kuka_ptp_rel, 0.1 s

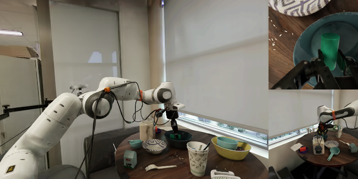R joints 6 40 0 -62 -9 105 46, 760 45 70, 7 -14 -99, 60 79 -7, 29. Camera 167 -568 416, 45 89 -5, 89 -45 -4

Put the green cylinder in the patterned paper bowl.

PTP_REL {A1 -0.11, A2 -3.28, A3 0.31, A4 -4.33, A5 0.28, A6 1.63, A7 0.72}
GRIP(0.3)
